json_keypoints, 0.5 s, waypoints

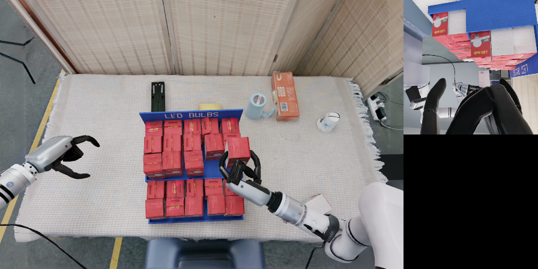R 404 -105 302, 93 3 -38, -3 100 0, 56, tips -35 89 124, -48 136 136, -41 83 78, -53 81 63, -67 76 50. L 399 315 269, -11 -86 -50, 99 -14 2, 81, tips 33 78 133, 49 145 142, 41 79 82, 51 81 63, 66 81 50. Camera 217 -2 872, 40 0 -92, -1 -100 0
{"right": {"points": [293.4, -108.1, 347.1, 405.5, -143.0, 301.8, 403.4, -67.0, 301.7], "thumb": [-35.2, 89.5, 123.6], "index": [-48.5, 136.0, 136.5], "middle": [-40.6, 82.7, 78.1], "ring": [-53.5, 80.9, 63.3], "little": [-67.2, 76.0, 50.3]}, "left": {"points": [412.9, 417.6, 328.4, 449.2, 307.3, 269.5, 349.1, 321.7, 267.6], "thumb": [33.2, 77.7, 132.9], "index": [49.2, 145.4, 141.9], "middle": [41.3, 78.5, 82.4], "ring": [51.1, 81.4, 63.4], "little": [65.7, 80.9, 50.2]}}

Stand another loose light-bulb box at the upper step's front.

{"right": {"points": [293.1, -107.6, 286.5, 405.2, -138.0, 241.8, 403.6, -72.1, 241.6], "thumb": [-35.6, 88.6, 124.5], "index": [-48.5, 136.5, 136.5], "ring": [-53.5, 81.0, 63.3], "little": [-67.2, 76.0, 50.2]}, "left": {"points": [413.3, 417.5, 327.4, 452.7, 306.7, 268.5, 346.1, 322.2, 266.6], "thumb": [33.1, 78.3, 132.5], "index": [49.3, 144.7, 142.0]}}
